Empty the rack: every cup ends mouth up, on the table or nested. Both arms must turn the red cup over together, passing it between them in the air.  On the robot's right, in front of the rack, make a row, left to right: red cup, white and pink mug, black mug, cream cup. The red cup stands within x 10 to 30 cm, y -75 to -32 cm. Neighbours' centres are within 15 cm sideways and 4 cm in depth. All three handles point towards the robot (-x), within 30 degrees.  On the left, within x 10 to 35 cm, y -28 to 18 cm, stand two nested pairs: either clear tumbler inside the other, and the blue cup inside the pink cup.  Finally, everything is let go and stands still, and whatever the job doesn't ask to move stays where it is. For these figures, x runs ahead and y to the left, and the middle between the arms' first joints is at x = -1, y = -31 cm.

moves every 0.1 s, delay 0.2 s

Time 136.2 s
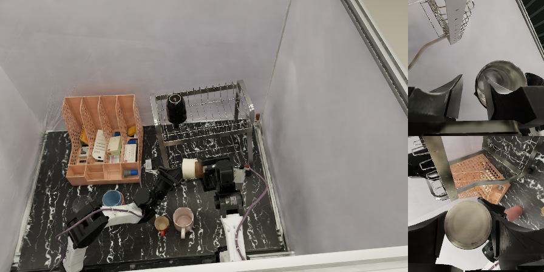C555 R497767401473550582506586450068 L486773406556454569486413453033

L499498500
L499498500
L499498500
L499498500
L499498500
L499498500500500499466
L499498500500500499466
L499499500500500499477
R499498499 L500502500499500500493
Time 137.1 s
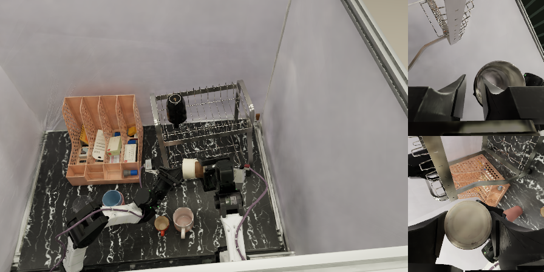C555 R498767401474550582506586449068 L485772406555453569485413453015

R499498499 L500502500499500500493
R499498499 L500502500499500500493
R499498499 L500502500
R499498499 L500502500
R499498499 L500502500
R499499499 L500502500
R499499499 L500502500
R499498499 L500502500
R499499499 L500502500
R498499499 L500502500
R498499499 L501502500
R498499499 L501502500
L500502500
L500502500
L501502500
R499499499500499500521 L500502500
R499499499500499501521 L500502500
R499499499500499500520 L500502500
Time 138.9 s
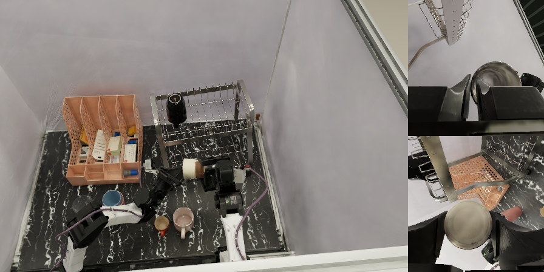C555 R498767401475551582506586449068 L485772406555453569485413453007

R504503501499502499500 L499498498
R509503497497504498500 L496496498
R511499491497504497500 L493496498
R514494479499502495500 L493499498503501502493
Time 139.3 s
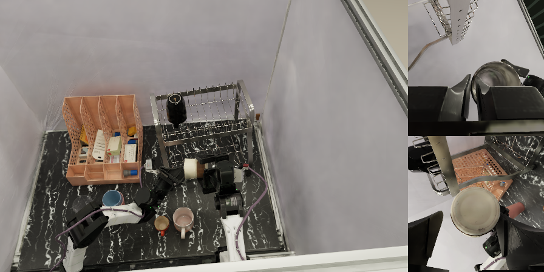C555 R496765400469548582506587452088 L486773406555455570486412455007

R517490470500500493500 L493500499503501505493
R518492466504496487500 L502505500504501512493
R515497465505492481500 L511506499505502518494
R510509473504489477500 L516504498507503522494
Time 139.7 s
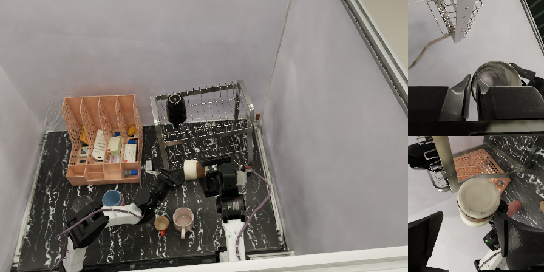C555 R498761394470547583508588453088 L486777406557458570488411456006

R508517481502488475500 L518500497509504523494
R507513492503488474500 L519494496510504522494
R506510502504488474500 L520486494512505520494
R503501515506488474500 L519484493512505519494
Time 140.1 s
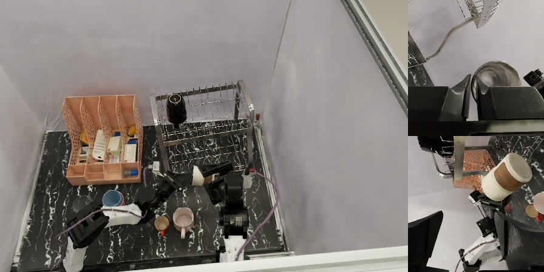C555 R501756385470541586528590467088 L491789406568476569510410459006

R502497526507488475500 L520485492512505519494
R499495536508489476500 L521486490512505519494
R497492541510489477500 L522486489512506519494
R494491542512489477500 L523488490512506519494
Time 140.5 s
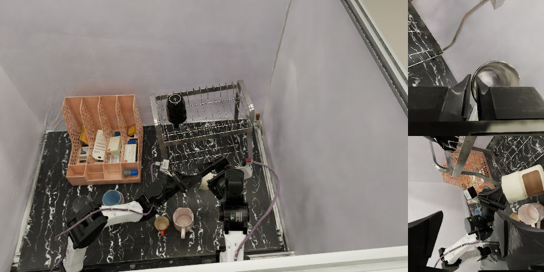C555 R501753388468540586550584480088 L496796406575491566530416455006

R494489543514490477500 L523491492511506520494
R494491543515490476500 L524495494511506520494
R494493542516491476500 L525502494510506521494
R495492541517492476500 L524511494509506523494
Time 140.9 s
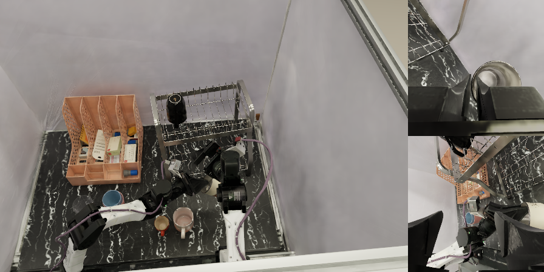C555 R497750400462537585566575497088 L502798403579504562544426449006

R494493541517492476500 L522517494508506524494
R494493543517492476500 L520517494508506524494
R493494544517492477500 L519514495509505523494
R492496546517492477500 L520511496509505523494
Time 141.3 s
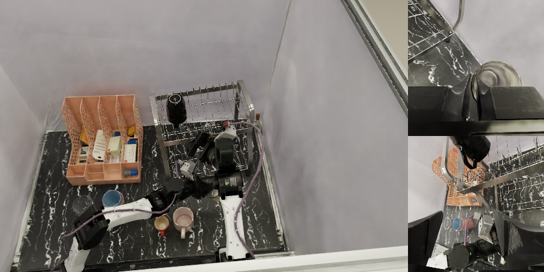C555 R493746411458531585578560517088 L509804400580520557556440443006

R490497546517491477500 L520511497509505523494
R488499547517491477500 L521510498509505523494
R488502548516491478500 L520511499509504522494
R487506547515491479500 L517513498509504522494
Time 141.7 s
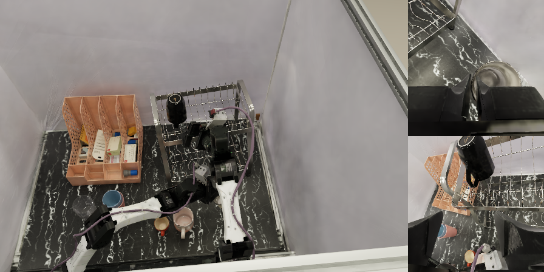C555 R490744424454525585585540534088 L516811397577536553564457436006

R486509547514490479500 L514514497508504522494
R485512546513490480500 L510519495508504521494
R485513545513490481500 L506522495508504520494
R487514537510493485500 L501528496507503517494
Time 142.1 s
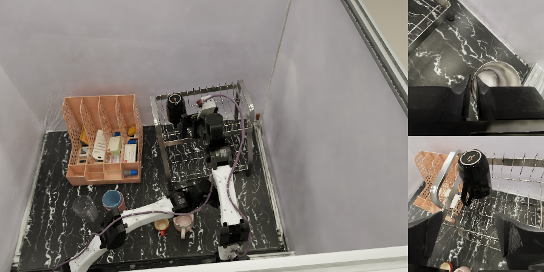C555 R486744437449522583586519547088 L523818395570549551568475431006

R490513528507495488500 L499528499506502513494
R493510519505497492500 L498520502505501507494
R495506513503499494500 L500511506505500502494
R497507510502500496500 L502506507505500499494
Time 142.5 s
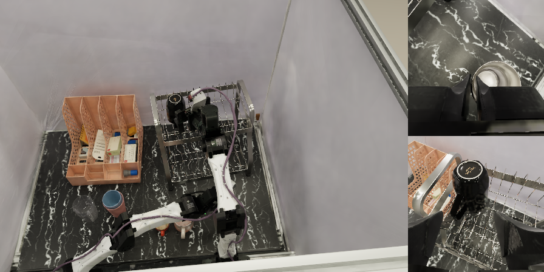C555 R482747448445521581583503556088 L524830391562560550568489428006

R497508509500501497500 L504503508506500497494
R498511509499501497500 L506498508506500495494
R498513509498502498500 L508491508506500494494
R498513509497502498500 L506491507505500495494
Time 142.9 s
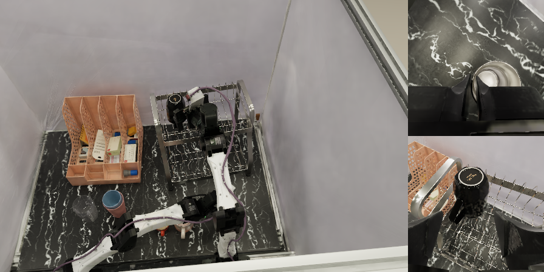C555 R481745449444518580582499558088 L522837391559563550569493428006

R498513508497502498500 L503494505504501497494
R499513508497502498500 L502497504504501498494
R499514508497502498500 L500500504503501499494
R500514508497502498500 L498501503
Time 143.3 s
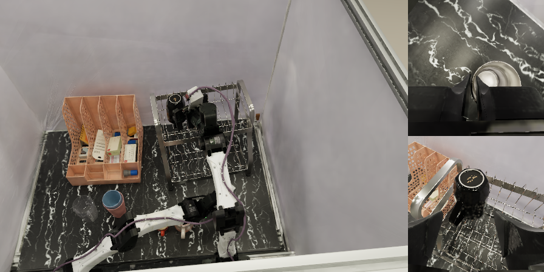C555 R480745450443518580581498558088 L524838392562560552569491428006

R500513507497502498500 L497501502
R500513507497502498500 L496502502
R501509504498502498500 L495502501502501502494
R502505502 L495502501502500503494
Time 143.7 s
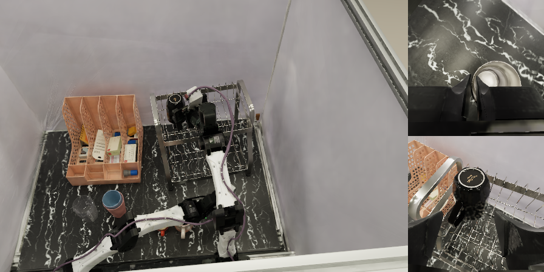C555 R480747451443519580581499558088 L525838392563557552568490428006

R502502500 L495502501502501503494
R502502499 L495502501502501503494
R501501499 L495502501501501503494
R501501498 L495502501501500503494
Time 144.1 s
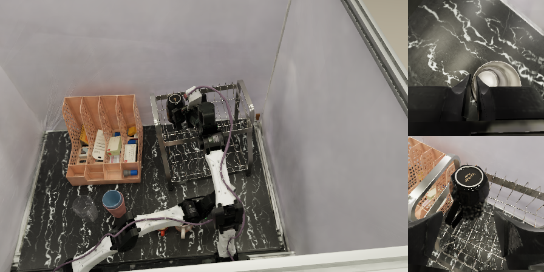C555 R480748452445520581582498557088 L525838392564557552568490428006

R500501498 L495502502501500503494
L495502502501500503494
L495502502
L495502502
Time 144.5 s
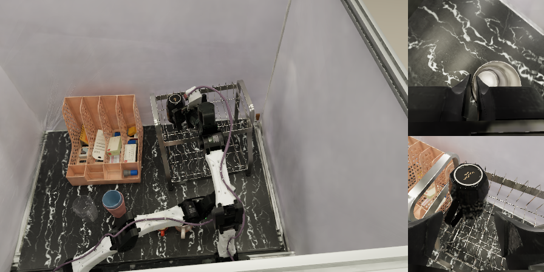C555 R480749452445521581582498557088 L525838392564556552568491427006

L496502501
L496502501
L497503500
L497502500
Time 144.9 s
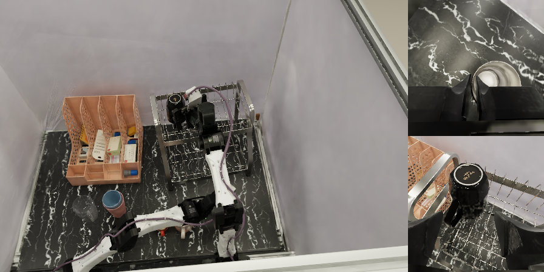C555 R480749452445522581582498557088 L525837392564557552568492427006

L498502500
L498502500
L499502500
L500502499
